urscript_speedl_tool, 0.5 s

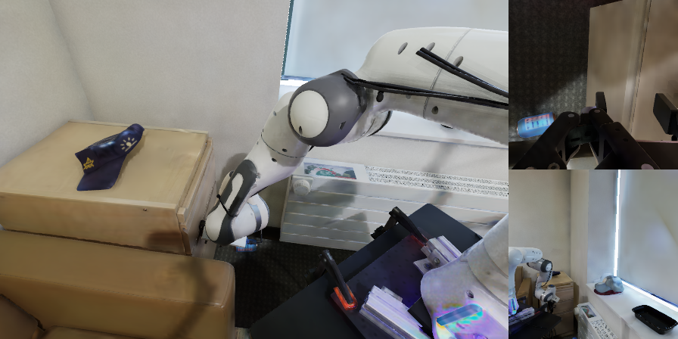R -99 788 531, -26 96 1, -96 -26 5, 52. Camera 485, 4 63 77, 100 -6 0

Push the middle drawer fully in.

speedl(in_tool([0.000, 0.009, 0.004, 0.00, 0.00, 0.00]), a=5)
rq_move(107)
